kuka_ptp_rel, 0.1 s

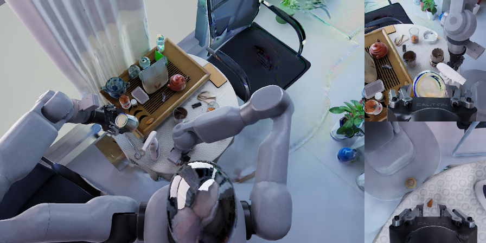R joints 34 79 -97 106 26 -25 -43, 263 38 19, -14 9 -99, 57 82 0, 28. L joints 57 36 -19 -116 -75 9 53, 354 235 332, 14 -56 -82, -97 -24 0, 70. Camera -10 46 1311, 35 -2 -94, -1 -100 2

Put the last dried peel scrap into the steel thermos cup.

R: PTP_REL {A1 -0.32, A2 -0.03, A3 0.12, A4 -0.10, A5 -0.29, A6 -0.05, A7 -0.02}
R: GRIP(24.5)
L: GRIP(50.1)
